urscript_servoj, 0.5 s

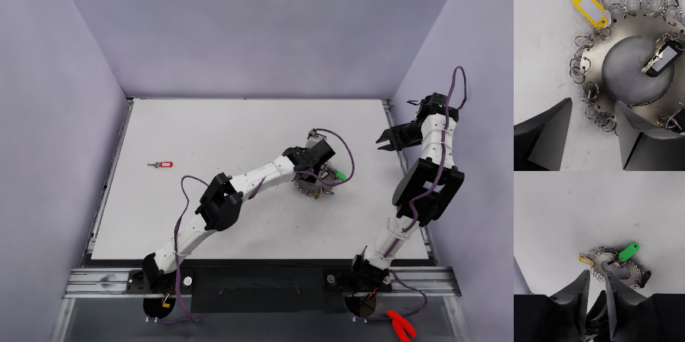R joints -25 113 104 -65 -15 53, 410 -418 160, 36 12 -93, -90 -22 -37, 20. L joints -58 146 135 -48 -23 -30, 362 -158 58, 59 -17 -79, -35 -94 -6, 49. Camera -163 4 964, 51 0 -86, -1 -100 0
servoj([-0.4344, 1.9753, 1.8222, -1.1388, -0.2555, 0.9282]) # right
rq_move(202) # right
servoj([-1.0047, 2.5526, 2.3484, -0.8370, -0.4093, -0.5154]) # left
rq_move(122) # left

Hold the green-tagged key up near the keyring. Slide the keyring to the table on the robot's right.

rq_move(201) # right
servoj([-1.0084, 2.5011, 2.3647, -0.8180, -0.4191, -0.5255]) # left
rq_move(121) # left
